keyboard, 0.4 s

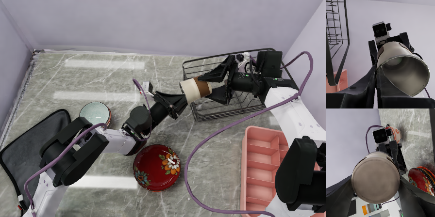R 140 597 425, -84 35 41, 30 93 -20, 68. L 93 643 414, 69 -21 69, -25 -97 -4, 6. Camera 827, 2 87 49, 100 -2 0

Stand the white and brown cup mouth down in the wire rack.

R> f1 x41 L> f1 z21
